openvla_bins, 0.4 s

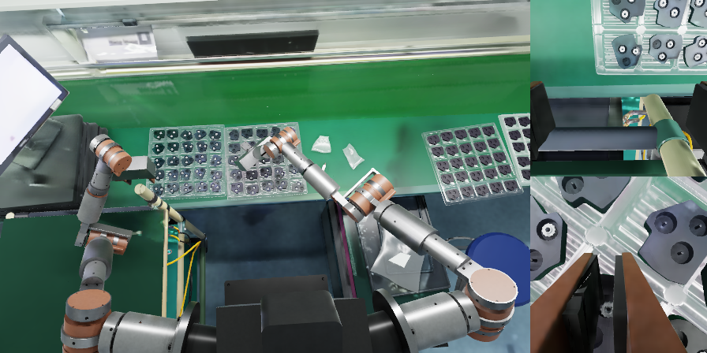R -66 -82 1339, -30 0 95, 73 -64 23, 7. L -423 10 1175, 3 33 94, 100 -7 -1, 72. Camera 1263, -1 -33 -94

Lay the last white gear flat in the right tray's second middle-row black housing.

129 128 130 128 129 128 95 128 128 128 128 128 128 255
